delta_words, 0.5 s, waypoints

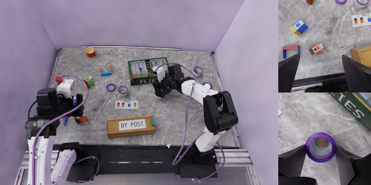R 145 885 538, -50 76 41, 64 0 77, 59. L -284 729 355, 12 64 75, 99 0 -16, 84. Camera 965, 2 86 51, 100 -2 0

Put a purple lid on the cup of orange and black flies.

R down 2 away 2 tipaway 0 close 41 L left 1 near 1 tipaway 0 close 1
